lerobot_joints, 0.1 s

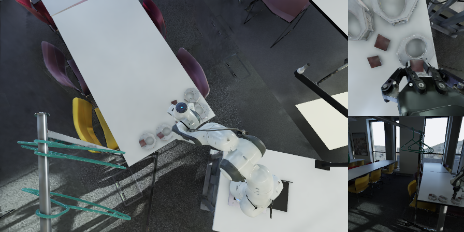R joints -37 32 1 -112 1 144 -59, 499 -360 58, 0 0 -100, -37 93 0, 46. Camera 469 -36 1442, 6 -25 -97, -98 -22 0
{"j1.pos": -37.0, "j2.pos": 32.5, "j3.pos": 1.3, "j4.pos": -112.2, "j5.pos": 0.9, "j6.pos": 144.2, "j7.pos": -58.9, "grip.pos": 52}

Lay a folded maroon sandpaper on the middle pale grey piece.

{"j1.pos": -36.9, "j2.pos": 32.5, "j3.pos": 1.2, "j4.pos": -112.0, "j5.pos": 1.0, "j6.pos": 143.9, "j7.pos": -58.5, "grip.pos": 83}
